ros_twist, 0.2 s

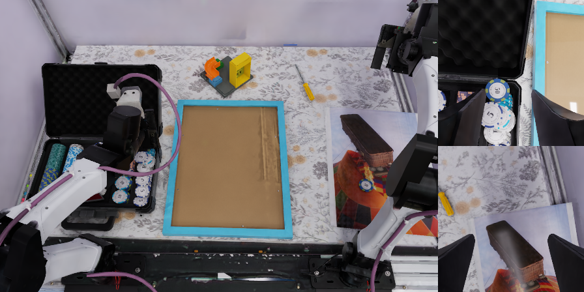R 465 -425 245, 73 -18 -66, -24 -97 0, 85. L 330 221 131, 84 -1 -54, 4 -100 8, 53. Camera -186 -5 929, 51 3 -86, 2 -100 -2

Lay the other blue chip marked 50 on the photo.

right_twist: {linear: {x: 0.000, y: 0.000, z: 0.000}, angular: {x: 0.00, y: 0.00, z: 0.00}}
right_gripper: {position: 0.086}
left_twist: {linear: {x: 0.013, y: 0.013, z: -0.035}, angular: {x: 0.01, y: -0.02, z: 0.00}}
left_gripper: {position: 0.054}
